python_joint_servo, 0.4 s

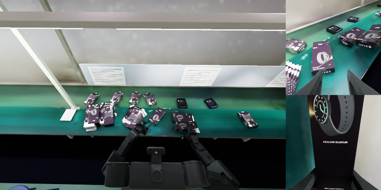R joints 3 51 23 -96 37 2 20, 430 -380 90, 94 -1 -34, 34 0 94, 41. L joints 13 -18 -27 113 28 -10 -42, 420 20 211, 67 -68 -30, -72 -70 -1, 38. Camera -100 66 1247, 64 0 -77, 1 -100 0
right.servo_j([0.050, 0.894, 0.407, -1.680, 0.643, 0.039, 0.344])
right.gripper.move(0.041)
left.servo_j([0.221, -0.306, -0.471, 1.970, 0.485, -0.174, -0.741])
left.gripper.move(0.038)

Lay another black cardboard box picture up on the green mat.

right.servo_j([0.025, 0.846, 0.431, -1.596, 0.679, 0.003, 0.304])
right.gripper.move(0.040)
